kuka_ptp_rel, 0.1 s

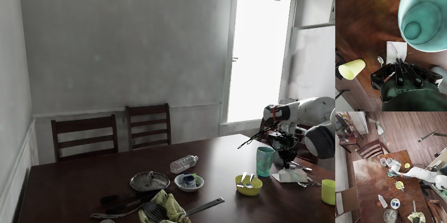R joints -54 81 -26 -27 24 94 72, 665 356 64, -14 -14 -98, 71 68 -20, 8. Camera -578 187 574, 77 60 -21, 61 -79 3

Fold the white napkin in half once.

PTP_REL {A1 -0.05, A2 0.28, A3 0.31, A4 -0.18, A5 0.19, A6 1.53, A7 -0.09}
GRIP(0.0)
